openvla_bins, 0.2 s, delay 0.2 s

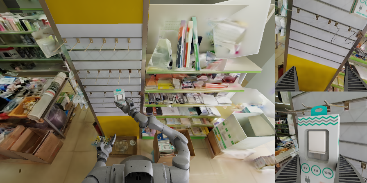R -161 81 1105, -60 -42 68, 80 -38 48, 96. L -262 413 1089, 0 -38 92, 95 -29 -12, 119. Camera 2311, 0 -70 -72

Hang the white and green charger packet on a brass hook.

125 113 125 128 128 128 195 128 128 128 128 128 128 252
